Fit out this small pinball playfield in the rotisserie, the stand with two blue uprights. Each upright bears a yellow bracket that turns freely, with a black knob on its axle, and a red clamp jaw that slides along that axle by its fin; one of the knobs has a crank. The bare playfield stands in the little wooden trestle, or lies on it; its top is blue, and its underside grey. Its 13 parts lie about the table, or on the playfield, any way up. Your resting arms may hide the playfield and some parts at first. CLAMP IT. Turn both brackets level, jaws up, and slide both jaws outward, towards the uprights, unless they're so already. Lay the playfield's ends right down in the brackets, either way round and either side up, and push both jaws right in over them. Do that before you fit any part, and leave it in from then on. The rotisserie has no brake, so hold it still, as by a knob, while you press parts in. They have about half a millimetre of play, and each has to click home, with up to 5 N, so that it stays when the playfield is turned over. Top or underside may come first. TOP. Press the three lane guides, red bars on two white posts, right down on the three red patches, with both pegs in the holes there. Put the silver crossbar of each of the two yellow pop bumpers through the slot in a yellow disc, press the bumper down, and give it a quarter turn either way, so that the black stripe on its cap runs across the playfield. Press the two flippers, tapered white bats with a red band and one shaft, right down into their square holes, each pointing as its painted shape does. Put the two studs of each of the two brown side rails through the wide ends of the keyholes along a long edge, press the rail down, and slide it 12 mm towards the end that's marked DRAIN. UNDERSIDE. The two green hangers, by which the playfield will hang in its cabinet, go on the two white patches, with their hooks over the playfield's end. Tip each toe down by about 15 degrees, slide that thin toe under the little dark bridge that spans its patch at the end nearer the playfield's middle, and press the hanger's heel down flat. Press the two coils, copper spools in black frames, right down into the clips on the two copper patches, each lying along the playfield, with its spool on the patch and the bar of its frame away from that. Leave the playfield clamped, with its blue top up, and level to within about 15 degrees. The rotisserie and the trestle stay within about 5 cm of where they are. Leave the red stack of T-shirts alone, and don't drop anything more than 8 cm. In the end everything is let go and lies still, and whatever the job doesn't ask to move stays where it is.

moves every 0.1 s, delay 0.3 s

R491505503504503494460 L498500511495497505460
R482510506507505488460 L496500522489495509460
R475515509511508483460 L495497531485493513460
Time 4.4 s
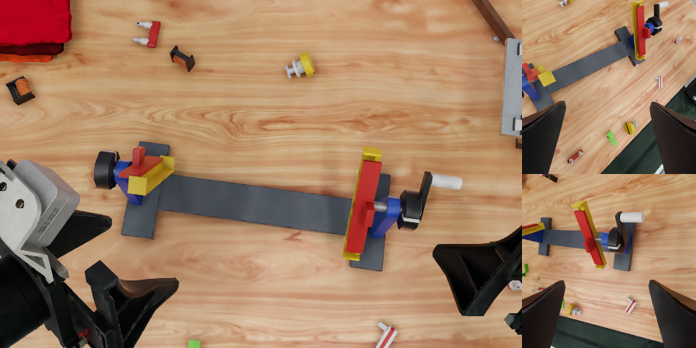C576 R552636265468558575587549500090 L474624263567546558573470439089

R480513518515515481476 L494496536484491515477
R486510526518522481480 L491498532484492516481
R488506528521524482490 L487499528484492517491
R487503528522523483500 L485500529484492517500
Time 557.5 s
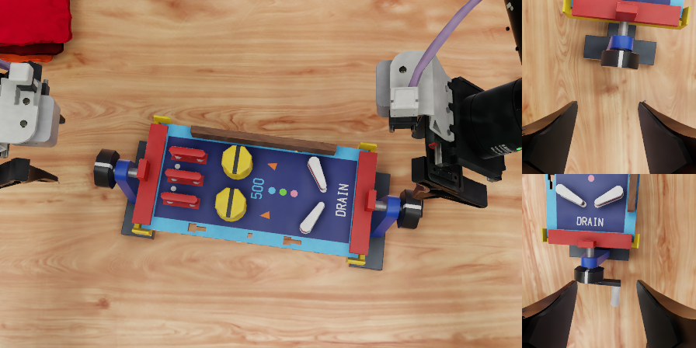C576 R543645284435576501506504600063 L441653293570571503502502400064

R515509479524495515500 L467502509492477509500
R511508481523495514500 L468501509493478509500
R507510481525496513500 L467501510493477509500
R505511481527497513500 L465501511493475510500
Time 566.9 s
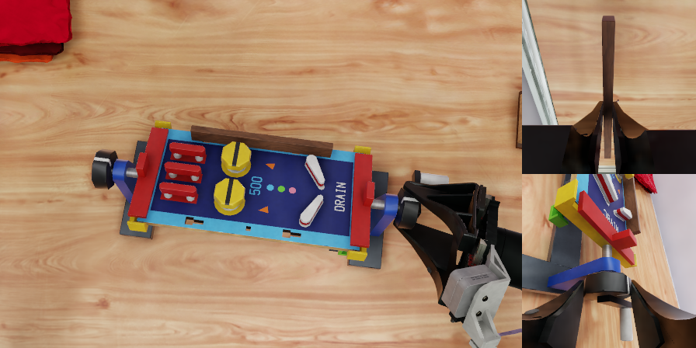C576 R539662278407519532509428569047 L388661305502596526600498499009

L526477472499515500492
L526478471498515499492
L530480464497516499492
L525483470497514498492
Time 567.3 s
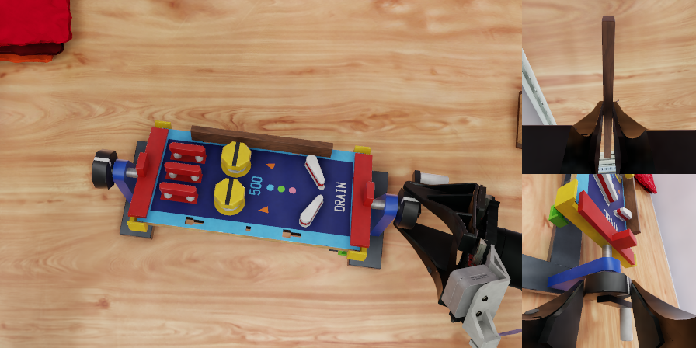C576 R539662278407519532509428569047 L396655296506597525599497486009

L527483471497515498492
L530484472497517498492
L536486468496519498492
L530489473496516498492
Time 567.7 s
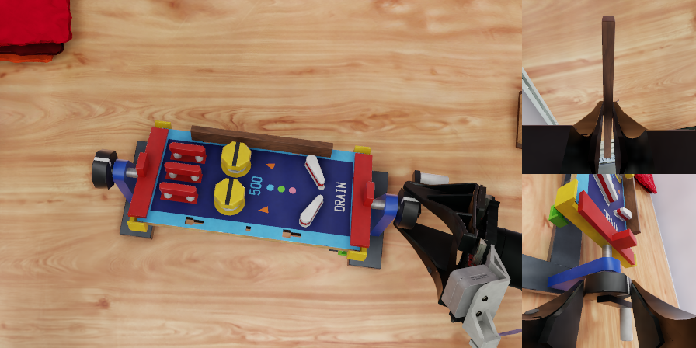C576 R539662278407519532509428569047 L404650289510597523597496474009

L531488475497516498492
L533489477496517498492
L535491476496519498492
L541490475496521498492
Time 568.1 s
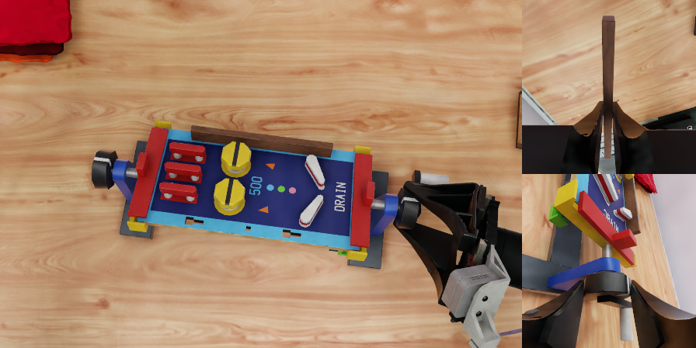C576 R539662278407519532509428569047 L414646283515597521591495460009

L541490475496521497492
L537491477496519498492
L538491477496520497492
L538490477496520498492
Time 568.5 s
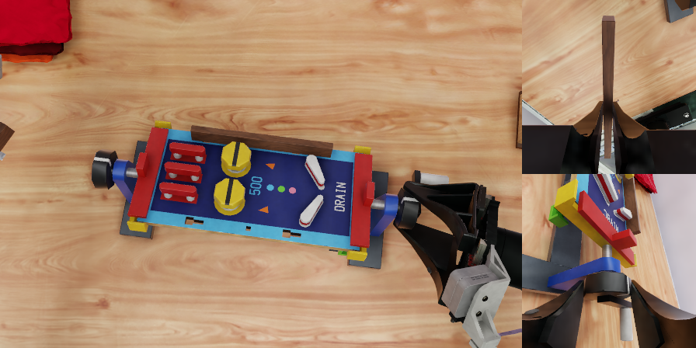C576 R539662278407519532509428569047 L425643279519597517584493445009

L536489479497519498492
L537486479497520498492
L538484481498520497492
L535483483499519497492
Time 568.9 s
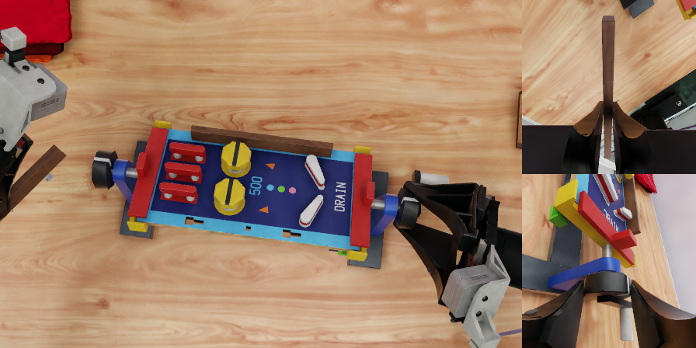C576 R539662278407519532509428569047 L438642274523597509571489431009

L538486484499520497492
L539488485498521497492
L535490488497519498492
L538494493497520498492
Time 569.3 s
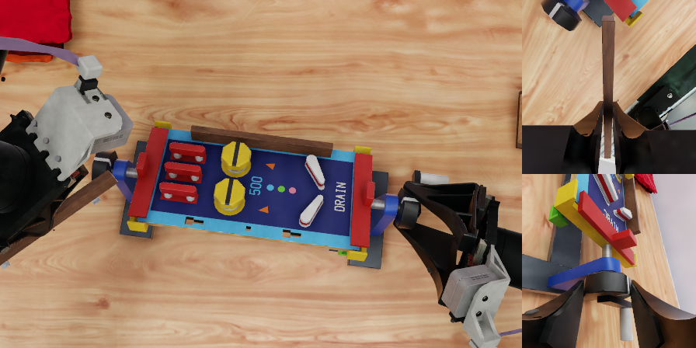C576 R539662278407519532509428569047 L449639269527596504557487419009

L539499496496520499492
L535501498496518499492
L538502501496520498492
L539503504497520498492
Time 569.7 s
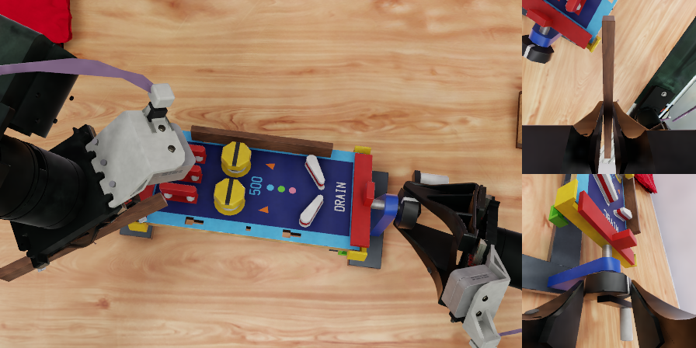C576 R539662278407519532509428569047 L461636267529596498540486409009

L536503505497519498492
L538506505497521498492
L539506505497522498492
L536505505497521498492
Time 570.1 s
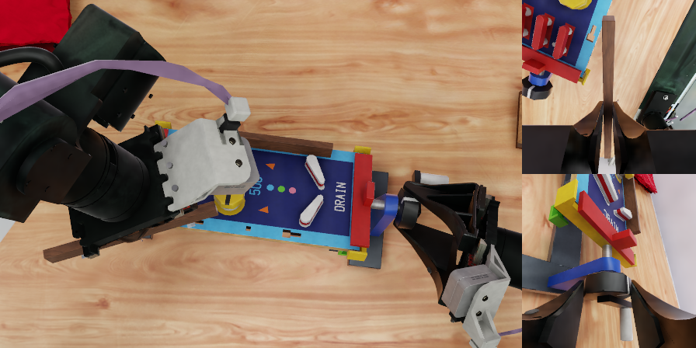C576 R539662278407519532509428569047 L475638269530595491521484404009

L535506505497520498492
L530506502497518499492
L526504502497517499492
L522503500497515499492
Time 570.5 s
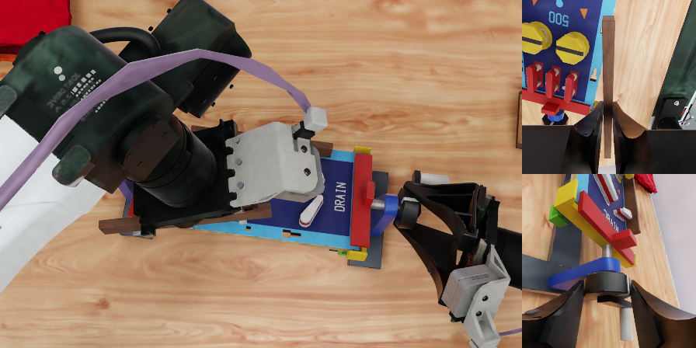C576 R539662278407519532509428569047 L486640272530594486505483401009

L516503499497513500492
L508507497495509501492
L502509496495506502492
L499511495494504503492
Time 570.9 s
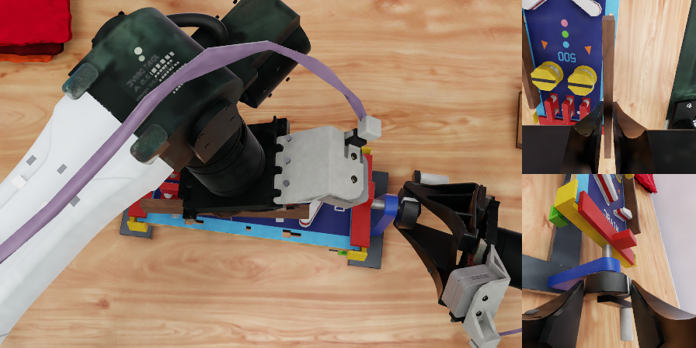C576 R539662278407519532509428569047 L494641274530594482491484402009

L499512496494504503492
L499514496494503504492
L499515496494503504492
L499513496494503503492
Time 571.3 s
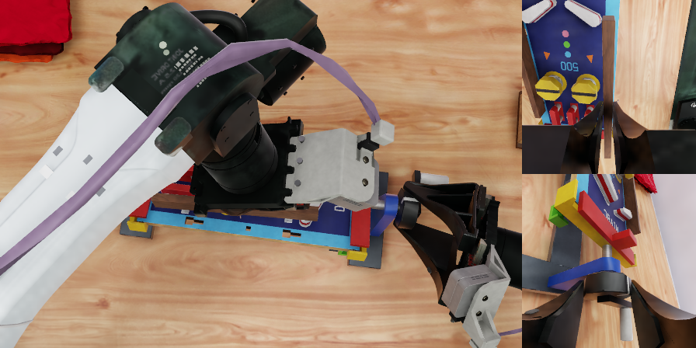C576 R539662278407519532509428569047 L495643274528594479489482402009

L499510496495503503492
L499508495495503502492
L498507495496503502492
L498506495496503502492
